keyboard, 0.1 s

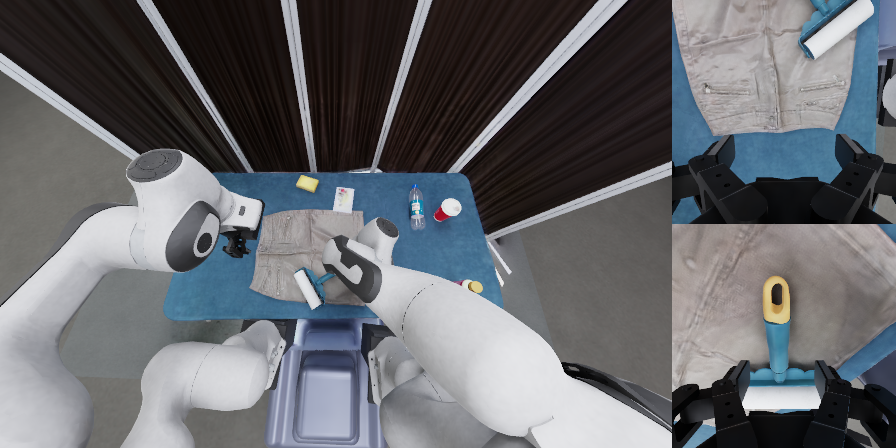R 18 771 96, -37 90 -22, 51 0 -86, 55. L -243 555 166, 1 100 -2, -9 -1 -100, 85. Camera 874, 1 94 35, 100 -1 0

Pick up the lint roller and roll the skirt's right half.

-
